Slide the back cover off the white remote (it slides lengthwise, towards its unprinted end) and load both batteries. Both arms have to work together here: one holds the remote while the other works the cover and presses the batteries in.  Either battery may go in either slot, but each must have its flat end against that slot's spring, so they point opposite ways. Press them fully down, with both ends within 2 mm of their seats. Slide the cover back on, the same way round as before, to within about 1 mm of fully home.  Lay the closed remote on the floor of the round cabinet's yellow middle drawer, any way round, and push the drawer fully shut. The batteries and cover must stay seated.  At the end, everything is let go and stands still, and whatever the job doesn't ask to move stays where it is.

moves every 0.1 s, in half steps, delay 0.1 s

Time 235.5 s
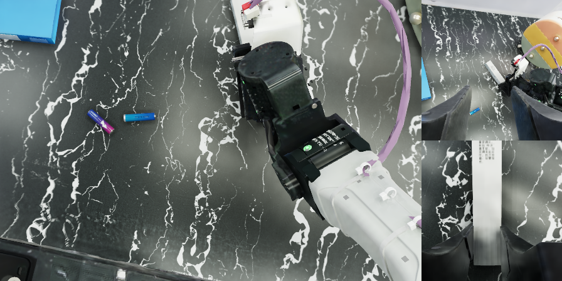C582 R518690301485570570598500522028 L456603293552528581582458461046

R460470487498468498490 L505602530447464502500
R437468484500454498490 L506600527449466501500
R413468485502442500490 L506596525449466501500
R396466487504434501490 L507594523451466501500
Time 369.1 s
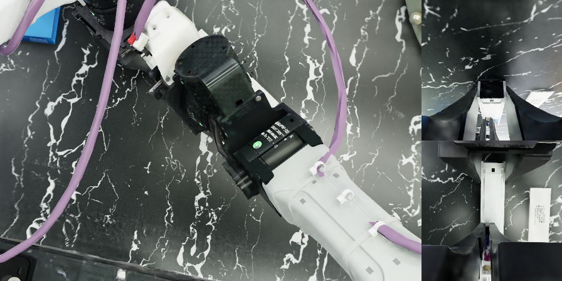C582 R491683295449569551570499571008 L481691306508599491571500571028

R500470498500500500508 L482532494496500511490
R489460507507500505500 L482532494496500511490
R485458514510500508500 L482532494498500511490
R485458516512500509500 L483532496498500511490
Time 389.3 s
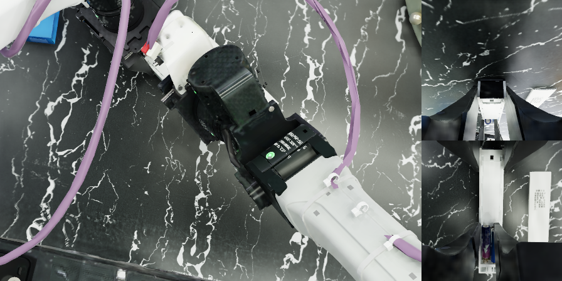C582 R495684292450570550571500571017 L482691305509599491571500570028

R499506496 L475532499499498513490
L475532499499498513490
L475532499499498513490
L475532499499498513490
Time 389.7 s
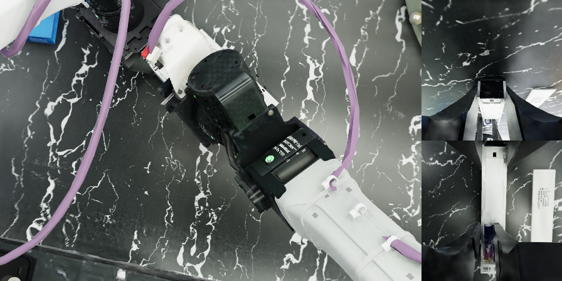C582 R494685291450570550571500571017 L482691305509599491571500570028

L475532499499498513490
L475532499499498513490
R502500500 L475532499499498513490
R502498500 L475532499499498513490
L475532499499498513490
L475532499499498513490
L475532499499498513490
L475532499499498513490
L475532499499498513490
L475532499499498513490
L475532499499498513490
L475532499499498513490
L475532499499498513490
R500494500 L475532499499498513490
R500492500 L475532499499498513490
R500492500 L475532499499498513490
R500492500 L475532499499498513490
R500492500 L475532499499498513490
R500492500 L475532499499498513490
R500492500 L475532499499498513490
R500492500 L475532499499498513490
R500492500 L475532499499498513490
R500492500 L475532499499498513490
R498492502 L475532499499498513490
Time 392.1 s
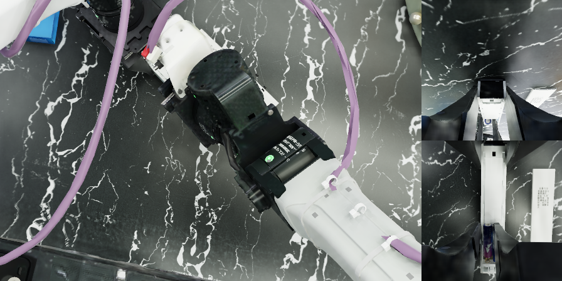C582 R495685291450571550571500570017 L482691305509599491571500570028

R497494503 L475532499499498513490
R495494505 L475532499499498513490
R495494507 L475532499499498513490
R495494507 L475532499499498513490
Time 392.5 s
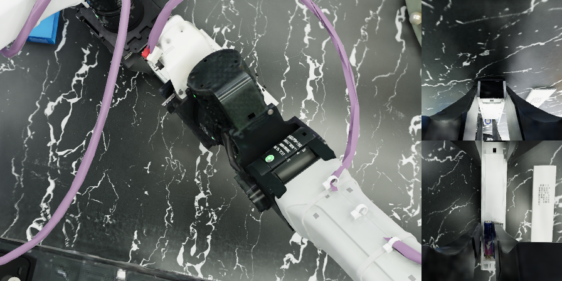C582 R495685290451572549571500570017 L482691305509599491571500570028

R495494507 L475532499499498513490
R495494505 L475532499499498513490
R495494505 L475532499499498513490
R495494505 L475532499499498513490
R495494505 L475532499499498513490
R495494505 L475532499499498513490
R497494505 L475532499499498513490
R497496505 L475532499499498513490
L475532499499498513490
L475532499499498513490
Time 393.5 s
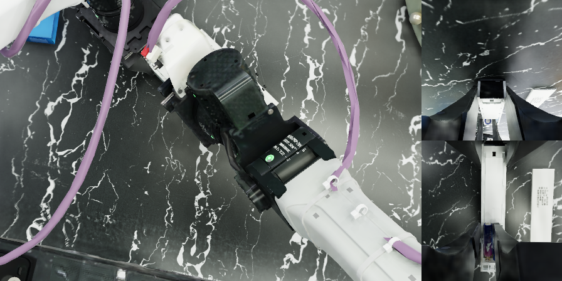C582 R495684291450571550571500570017 L482691305509599491571500570028

L475532499499498513490
L475532499499498513490
L475532499499498513490
R502502500500500500483 L469540501499498515490
R502504500500500500483 L466544502498498517490
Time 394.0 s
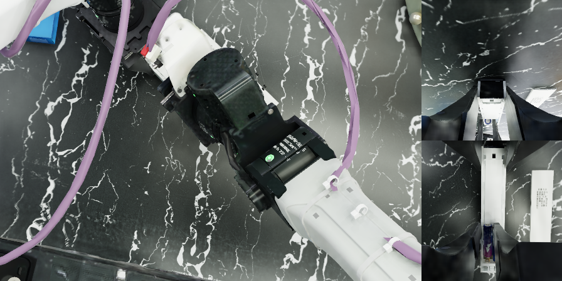C582 R494684291450570550571500570014 L482691305509599491571500570028

R502504500500500500490 L464546502498498519490
R502504498500500500492 L460550503499498521490
R502504498500500500492 L456554504499498523490
R503506497500500498492 L454558504499498525490
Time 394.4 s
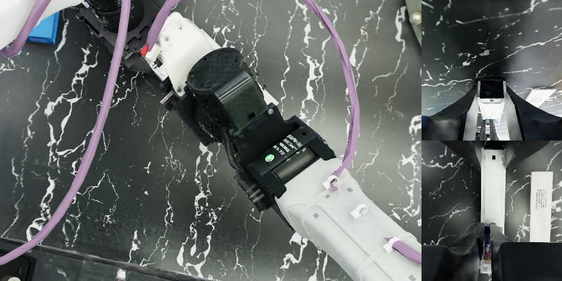C582 R494684291450570551571500570009 L482691305509599491571500570028

R505506495 L454558504499496525490
R506508492 L454558504499496523490
R508508492 L454558504499498523490
R510508490 L454558504499498523490
R510508490 L454558504499498525490
R510506490 L454558504499498525490
R508506492 L454558504499496523490
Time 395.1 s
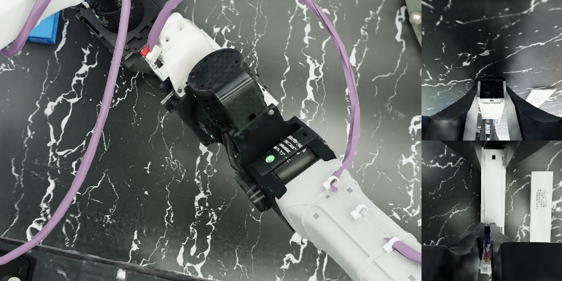C582 R494684291450570551571500570009 L482691305509599491571500570028

R508506492 L454558504499496523490
R508506492 L454558504499498525490
R508506492 L454558504499498523490
R506506492 L454558504499498523490
R505506495 L454558504499498523490
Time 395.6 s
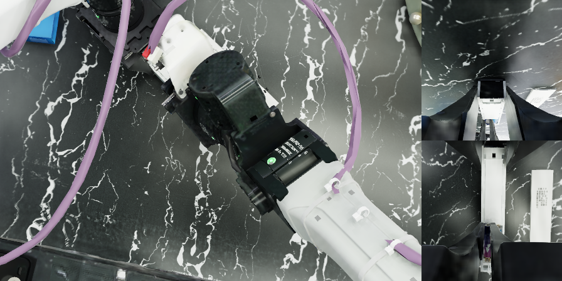C582 R495684291450570551571500570009 L482691305509599491571500570028

R503504497 L454558504499498523490
R503504497 L454558504499498523490
R503504497 L454558504499498525490
R503504497 L454558504499498525490
R503504497 L454558504499498525490
R503504497 L454558504499498523490
R503504497 L454558504499496523490
R503504497 L454558504499498523490
R503504497 L454558504501498522490
R503504497 L454558504501498522490
R503504497 L454558504499498523490
R503504497 L454558504499498523490
R503504497 L454558504501496522490
R503504497 L454558504501498522490
R503504497 L454558504499498523490
R503504497 L454558504499498523490
R502504498 L454558504499498523490
R507508494 L452558507501496524490
R510510491495500497493 L450558507501496524490
R513514487495500495492 L449558510502496526490
R514518482492500494493 L447558512504496526490
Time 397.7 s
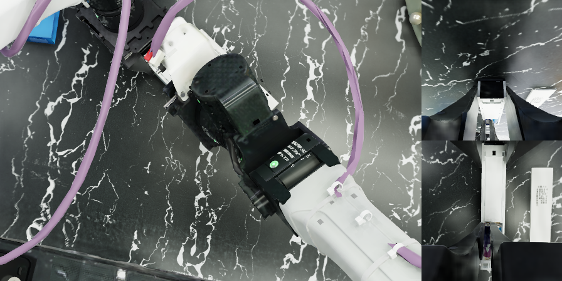C582 R495684290449569551571500571009 L482691305509599491571500570028

R516522478490500494493 L448560514504496526490
R519524477488502492492 L446560514504496528490
R519524477488502492493 L446560514504496528490
R522528472486502491493 L446558514504496528490
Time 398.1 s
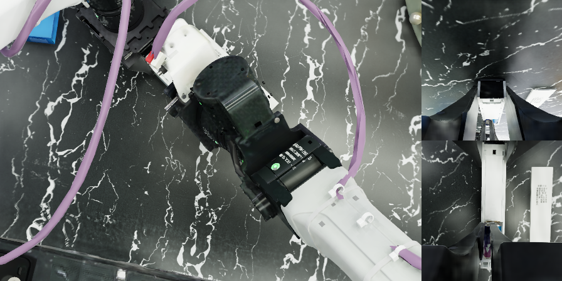C582 R495684290449569551571499571009 L482691305509599491571500570028

R526532470485502489493 L446560514504496528490
R526532470485502489492 L446560514504496528490
R524534470483500489493 L446560514504496528490
R524534470483502489493 L446560514504496528490
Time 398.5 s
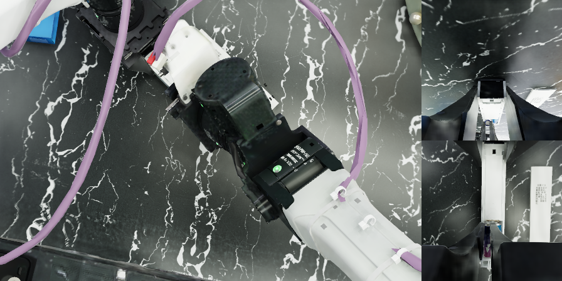C582 R495683290449569552571499571009 L482691305509599491571500570028

R524536470483502489493 L446560514504496528490
R523536468483500489492 L446560514504496528490
R524536470483500488493 L446560514504496528490
R523536468483500488493 L446560514504496528490
R523536468483500488493 L446560514504496528490
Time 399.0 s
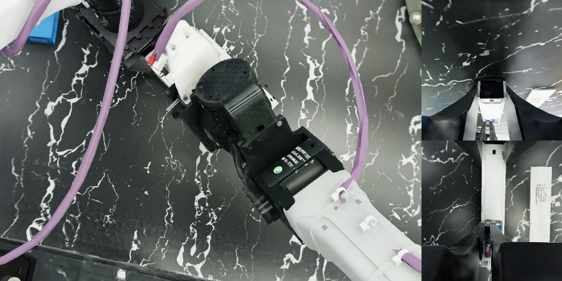C582 R495683290449568552571499571009 L482691305509599491571500570028

R524536470483500488493 L446558514504496528490
R524536470483500488493 L446560514504496528490
R524536470483500488493 L446558514504496528490
R523536468483500488493 L446560514504496528490
R523536468483500488493 L446558514504496528490
R525540468481500488493 L444560517506496527490
R529544465480502486493 L444560517506496527490
R528546463478502486493 L444560517506496527490
R530550460478502484493 L444560517506496527490
R530552460478502484493 L444560517506496527490
R530556460478502484493 L444560517506496527490
R532558462478502484493 L444560517506496527490
R532560460478502484493 L444560517506496527490
R532560460478502483493 L444560517506496527490
R532560460476502483493 L444560517506496527490
R532558460476502483493 L444560517506496527490
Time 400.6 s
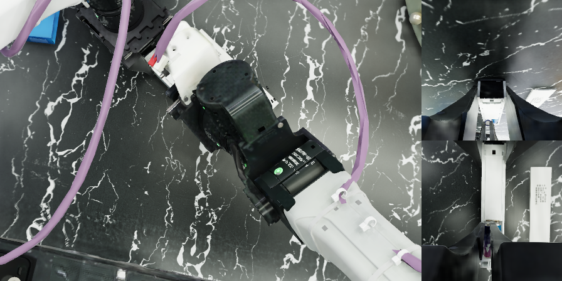C582 R495683290449568553571499571009 L482691305509599491571500570028

R534558461476502483493 L444560517506496527490
R532558460476502483493 L444560517506496527490
R532558460476502483493 L444560517506496527490
R532558460476502483493 L444560517506496527490
R532558460476502483493 L444560517506496527490
R532558460476502483493 L444560517506496527490
R532558460476502483493 L444560517506496527490
R533562458476502483493 L444560517506496527490
R535564455473502481493 L444560517506496527490
R536568453473502480493 L444560517506496527490
R540572450471502480493 L444560517506496527490
R541574448470502478493 L444560517506496527490
R543578445468502477493 L444560517506496527490
R544580443468502477493 L444560517506496527490
R546584440466502475493 L444560517506496527490
R548584442466502475493 L444560517506496527490
R548584440466502475493 L444560517506496527490
R548584440466502475493 L444560517506496527490
R548584440466502475493 L444560517506496527490
R548584440466502475493 L444560517506496527490
R548584440466502475493 L444560517506496527490
R546584440466502475493 L444560517506496527490
R548584440466502475493 L444560517506496527490
R548584440466502475493 L444560517506496527490
R548584440466502475493 L444560517506496527490
R546584440466502475493 L444560517506496527490
R546584440466502475493 L444560517506496527490
R546582440463502472493 L444560517506496527490
R546580442460502468493 L444560517506496527490
R545576445458502467493 L444560517506496527490
R545574447455502463493 L444560517506496527490
R545570447455502463493 L444560517506496527490
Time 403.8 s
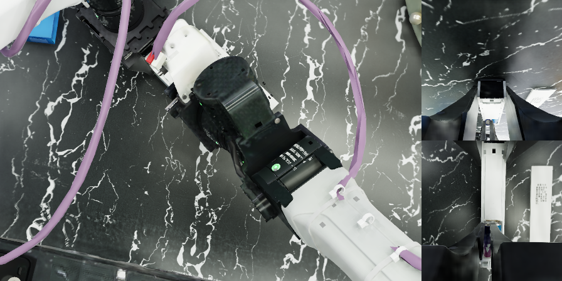C582 R495684290450570551571499571009 L482691305509599491571500570028

R545568447457502463493 L444560517506496527490
R546564449459502466493 L444560517506496527490
R546564449462502468493 L444560517506496527490
R545562447465502471493 L444560517506496527490
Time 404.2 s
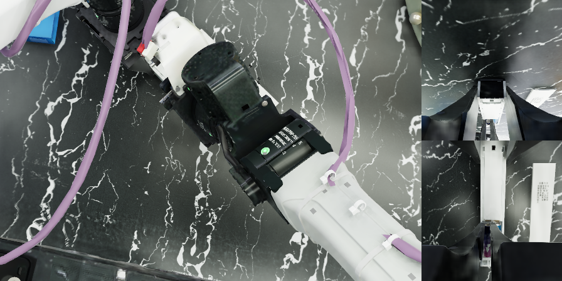C582 R495684290454575547571500571009 L482691305509599491571500570028

R545562447467502473493 L444560517506496527490
R545562447469502472493 L444560517506496527490
R546562449469502472493 L444560517506496527490
R546562449469502472493 L444560517506496527490
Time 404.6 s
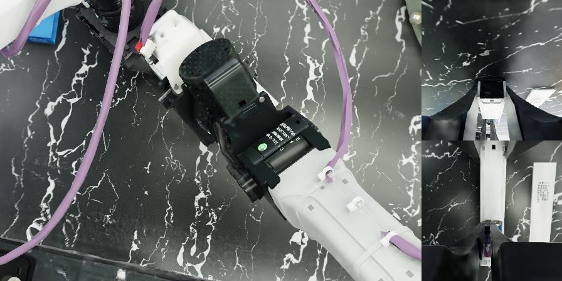C582 R495684290455576546571500571009 L482691305509599491571500570028

R545562447468502475493 L444560517506496527490
R546562449468502475493 L444560517506496527490
R546562449468502475493 L444560517506496527490
R545562447468502475493 L444560517506496527490
R543562447468502475493 L444560517506496527490
R545566445468502475493 L444560517506496527490
R546572442468502475493 L446560514504496528490
R548576442467502473493 L446560514504496528490
R550580439465502473493 L446560516504496528490
R550582439465502473493 L446558514504496528490
R551584437465502473493 L446560514504496528490
R549584438465502473493 L446558516504496528490
R549584438465502473493 L446560514504496528490
R552584439465502473493 L446558514504496528490
R552584439465502473493 L446558514504496528490
R552584439465502473493 L446558514504496528490
R549584438465502473493 L446560514504496528490
R549584438465502473493 L446558514504496528490
R549584438465502473493 L446560514504496528490
R552584439465502473493 L446558514504496528490
R552584439465502473493 L446558514504496528490
R550586439465502473493 L448558514504496526490
R546588440465502473493 L449558512504496526490
R544588443465502473493 L449558512504496526490
R545590445465502471493 L447558512504496526490
R545590445465502471493 L447558512504496526490
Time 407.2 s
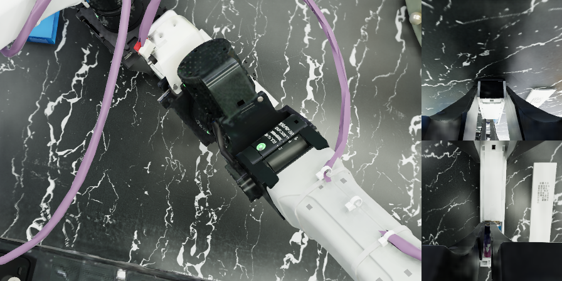C582 R495685290455577546571499571009 L482691305509599491571500570028

R545588445465502473493 L447558512504496526490
R546586442465502473493 L449558512504496526490
R546586442465502473493 L449558512504496526490
R546586442465502473493 L447558512504496526490
R546586442465502473493 L447558512504496526490
R546586442465502473493 L447558512504496526490
R546586442465502473493 L449558512504496526490
R546586442465502473493 L449558512504496526490
R546586442465502473493 L447558512504496526490
R546586442465502473493 L447558512504496526490
R546586442465502473493 L447558512504496526490
R543580447468502475514 L453556509501498524490
R538572450470502476508 L458552503501498520490
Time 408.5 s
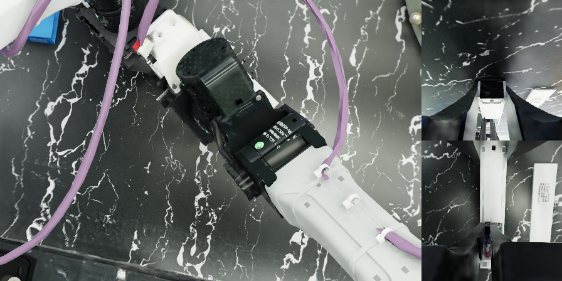C582 R495685290455577546571499571009 L482691305509599491571500570028

R530554462475502481506 L461550501498498519490
R520540469478500486500 L465548498498498517490
R518538469481500488500 L467546497498498517490
R513528477484500491500 L467548497498498517490
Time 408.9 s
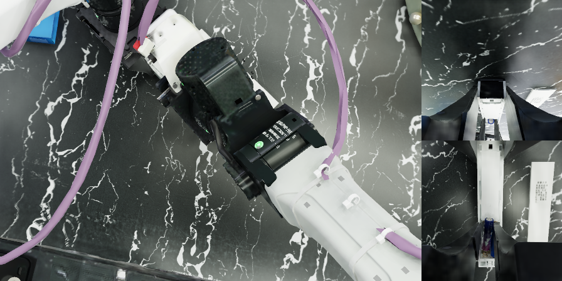C582 R496685291457577546571498570016 L482691305509599491571500570028

R509520484488500494500 L467548497498498517490
R503512487491500496500 L465548498498498517490
R502508491491500498500 L465548498498498517490
R500508492494500499500 L465548498498498517490
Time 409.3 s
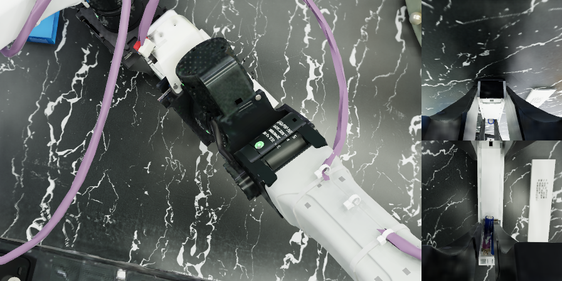C582 R496685290457578546571498570016 L482691305509599491571500570028

R499502494494500499500 L467548497498498517490
R499496494494500499500 L465548498498498517490
R497490497 L465548498498498517490
R496484499496500501500 L465548498498498517490
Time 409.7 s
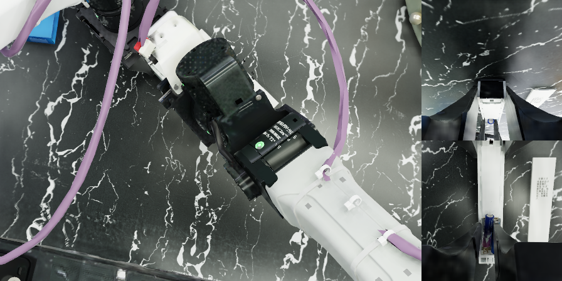C582 R497685290458579545571498570016 L482691305509599491571500570028

R492482502 L467548497498498517490
R491482504 L467548497498498517490
R488482509 L465548498498498517490
R486482511 L465548498498498517490
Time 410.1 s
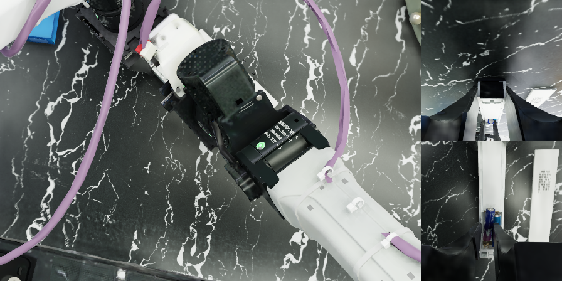C582 R498685288459580543571499570016 L482691305509599491571500570028

R486482511 L465548498498498517490
R486482511501498506500 L465548498498498517490
R485482514503500505500 L467548497498498517490
R485482514504500507500 L467548497498498517490
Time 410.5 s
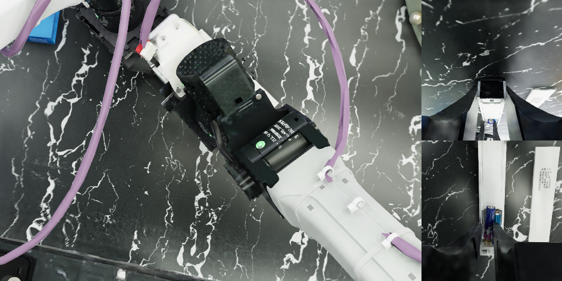C582 R498685288459581543571499570016 L482691305509599491571500570028

R486488509503498505500 L465548498498498517490
R491496506 L465548498498498517490
R493498504 L465548498498498517490
R495500503 L465548498498498517490
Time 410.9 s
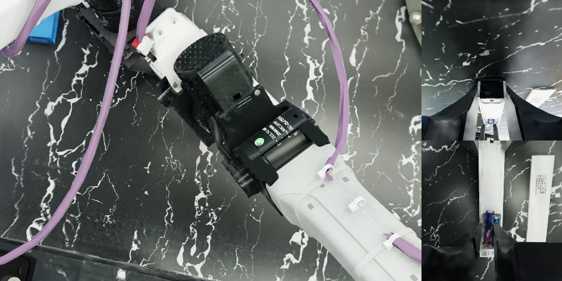C582 R497683289458580544571499570016 L482691305509599491571500570028

R495500503 L467548497498498517490
R497500503 L465548498498498517490
R497502503 L465548498498498517490
R497502503 L467548497498498517490
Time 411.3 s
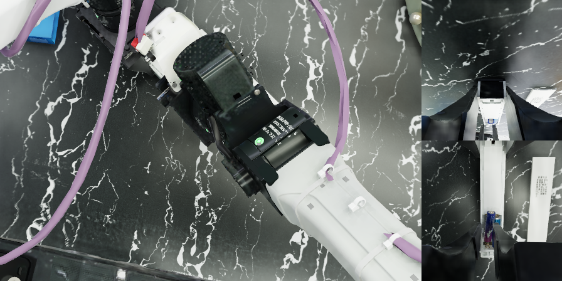C582 R496683289458580543571499570016 L482691305509599491571500570028

R498502502 L465548498498498517490
L465548498498498517490
L467548497498498517490
R500504500 L467548497498498517490
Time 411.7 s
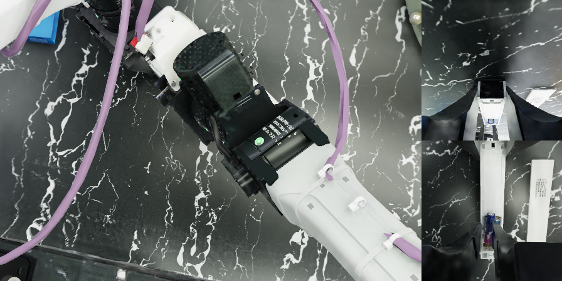C582 R496682290457579544571499570016 L482691305509599491571500570028

R502504500 L467548497498498517490
R502504500 L465548498498498517490
L465548498498498517490
L465548498498498517490
L467548497498498517490
L467548497498498517490
R497500503510502510511 L465548498498498517490
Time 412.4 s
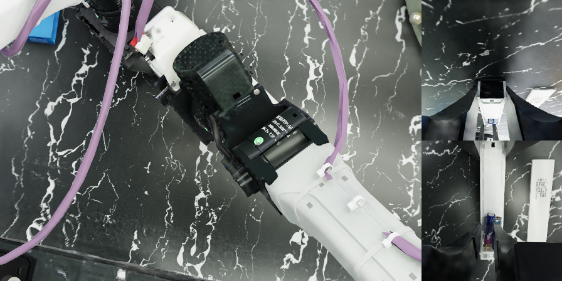C582 R496683290457579544571499570016 L482691305509599491571500570028

R494500508521502522511 L465548498498498517490
R492504508519502520509 L465548498498498517490
R493500506514502515500 L467548497498498517490
R491488506509502510500 L465548498498498517490
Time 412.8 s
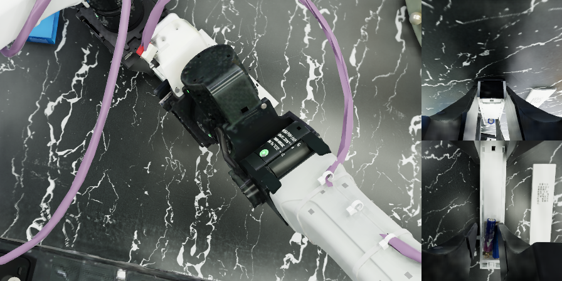C582 R495685291452573549571499571026 L482691305509599491571500570028

R496492501506502507500 L465548498498498517490
R503498495 L467548497498498517490
R506502492 L467548497498498517490
R508504490 L467548497498498517490
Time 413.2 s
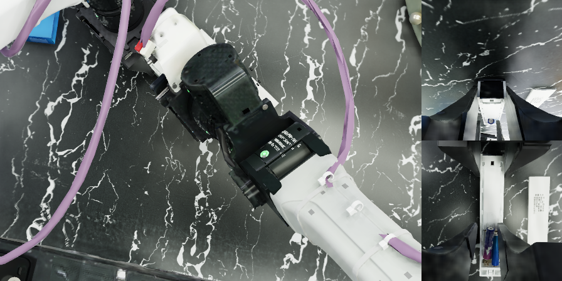C582 R493683293451570551571498570026 L482691305509599491571500570028

R508506488 L465548498498498517490
R508504488 L465548498498498517490
R503496495 L465548498498498517490
R500488500 L465548498498498517490
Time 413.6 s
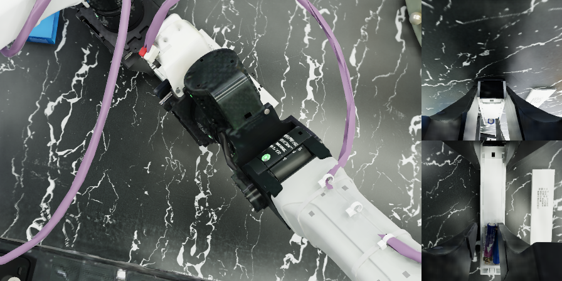C582 R494685291451571551571499570026 L482691305509599491571500570028

R500488500 L467548497498498517490
R500490500 L467548497498498517490
R500496500 L467548497498498517490
L465548498498498517490
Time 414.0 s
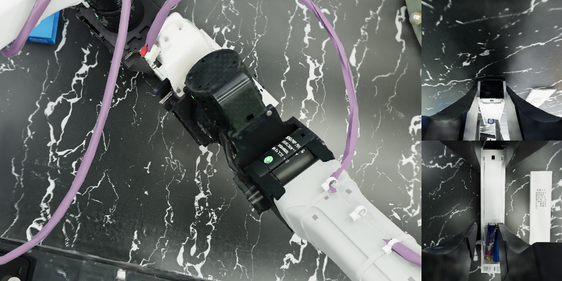C582 R494683291450570551572499570026 L482691305509599491571500570028

L467548497498498517490
L465548498498498517490
L467548497498498517490
L467548497498498517490
R502504500500500498474 L461552501499498521490
R502504500500500498474 L457556502499498523490
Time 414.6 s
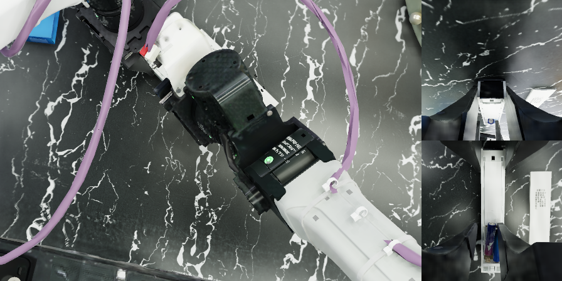C582 R494683291450570552572499570022 L482691305509599491571500570028

R502504500500500498483 L454558504501498524490
R503508497 L454558504501498524490
R503508497 L454558504501498524490
R503508497 L454558504501498522490
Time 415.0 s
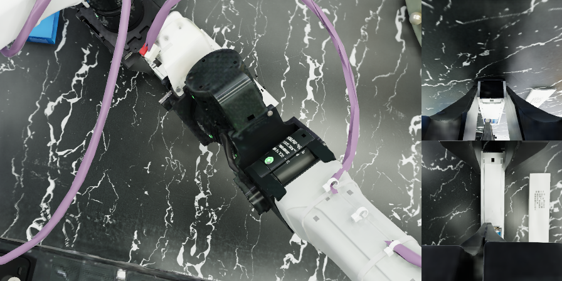C582 R494683292450569552572499570000 L482691305509599491571500570028

R503508495 L454558504501498522490
R505508495 L454558504501498524490
R508508492 L454558504501498524490
R510508491 L454558504501498524490
R511508487 L454558504501498522490
R509508488 L454558504501498522490
R510508490 L454558504501498524490
R508508492 L454558504501498524490
